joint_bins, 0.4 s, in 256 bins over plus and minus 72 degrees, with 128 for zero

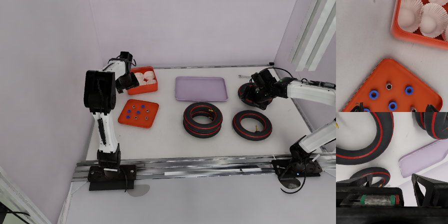R joints 35 71 50 -33 12 55, 290 -241 145, 58 15 -80, 28 89 37, 77. L joints -8 98 78 -42 -4 -32, 419 350 138, 46 2 -89, 36 -92 17, 59. Camera -560 187 939, 71 -3 -71, -4 -100 0

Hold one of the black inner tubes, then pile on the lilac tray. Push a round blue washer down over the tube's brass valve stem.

158 152 147 117 142 158 190 124 150 149 102 132 137 112
